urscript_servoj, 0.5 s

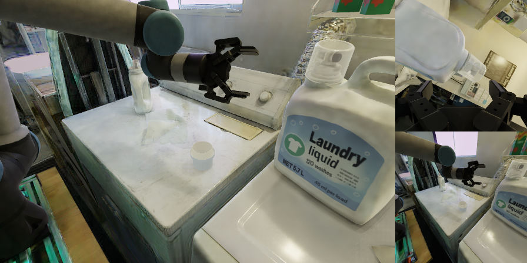R joints -208 -78 94 -20 -224 58, 544 -343 277, 27 -96 4, 46 16 87, 84. Camera 153 -600 421, 56 63 -54, 73 -68 -4
servoj([-3.6357, -1.3562, 1.6472, -0.3456, -3.9079, 1.0186])
rq_move(2)

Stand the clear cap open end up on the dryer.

servoj([-3.6735, -1.2101, 1.4377, -0.4286, -3.8300, 0.0186])
rq_move(1)
